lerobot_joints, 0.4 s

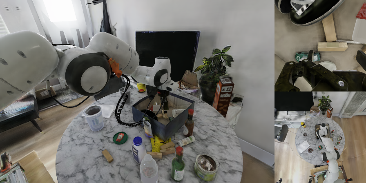R joints -11 66 9 -58 -10 129 48, 786 -79 72, 6 -2 -100, 77 64 4, 88. Camera 158 -406 587, 66 58 -47, 62 -78 -8
{"j1.pos": -10.6, "j2.pos": 66.3, "j3.pos": 8.6, "j4.pos": -57.8, "j5.pos": -9.9, "j6.pos": 128.7, "j7.pos": 48.3, "grip.pos": 100}

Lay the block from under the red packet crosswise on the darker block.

{"j1.pos": -9.6, "j2.pos": 76.2, "j3.pos": 8.5, "j4.pos": -45.6, "j5.pos": -9.9, "j6.pos": 127.5, "j7.pos": 47.6, "grip.pos": 100}
